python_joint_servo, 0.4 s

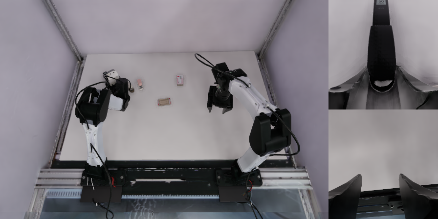R joints 15 94 78 -64 4 23, 289 -227 133, 18 -3 -98, -14 -99 0, 52. L joints -11 125 58 42 -42 -17, 506 319 21, 78 53 -32, 56 -83 0, 38. Camera -167 -6 957, 49 3 -87, 0 -100 -3
right.servo_j([0.256, 1.640, 1.354, -1.124, 0.069, 0.404])
right.gripper.move(0.052)
left.servo_j([-0.194, 2.184, 1.008, 0.736, -0.731, -0.296])
left.gripper.move(0.038)

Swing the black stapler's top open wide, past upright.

right.gripper.move(0.050)
left.servo_j([-0.216, 1.946, 1.038, 0.466, -0.744, -0.299])
left.gripper.move(0.000)
